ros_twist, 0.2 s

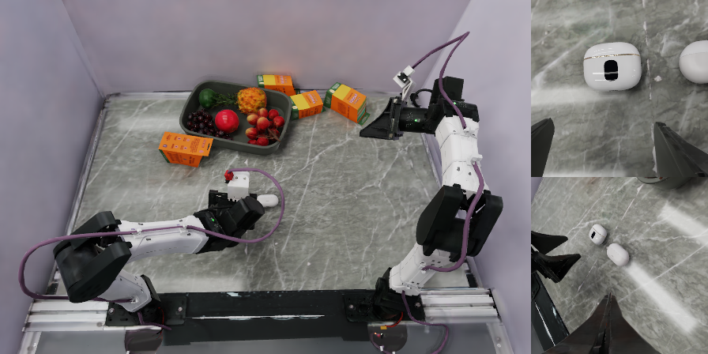R 374 -253 273, 43 83 -35, 53 -55 -64, 0. L 257 90 75, 84 1 -55, -6 -99 -9, 72. Camera -191 15 961, 53 -2 -85, -2 -100 1

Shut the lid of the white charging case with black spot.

right_twist: {linear: {x: 0.000, y: 0.000, z: 0.000}, angular: {x: 0.00, y: 0.00, z: 0.00}}
right_gripper: {position: 0.000}
left_twist: {linear: {x: 0.000, y: 0.000, z: 0.000}, angular: {x: 0.00, y: -0.01, z: 0.02}}
left_gripper: {position: 0.072}
